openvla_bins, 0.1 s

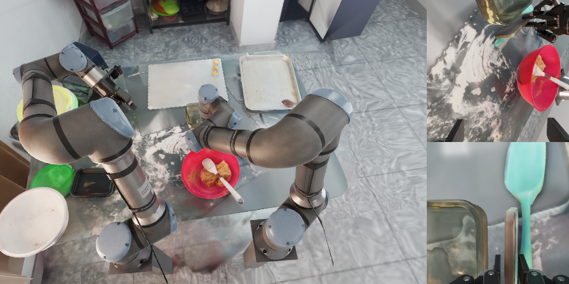R -20 -67 1227, 0 36 93, 10 93 -36, 22. L -347 -132 1086, 62 65 43, 62 -7 -78, 87. Camera 1096, -1 -51 -86

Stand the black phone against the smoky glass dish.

128 124 130 129 128 128 64 128 128 128 128 128 128 255
